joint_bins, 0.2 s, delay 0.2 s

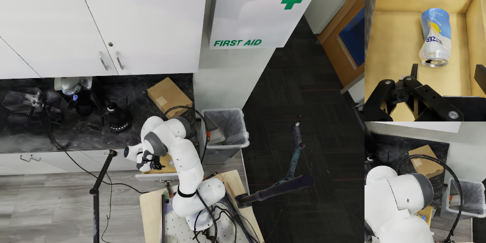R joints 9 44 23 -129 -56 125 3, 327 133 -50, -12 -60 -79, -98 19 0, 76. Camera -60 96 1356, 43 -11 -90, -25 -97 0

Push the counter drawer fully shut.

128 121 133 117 129 144 135 94
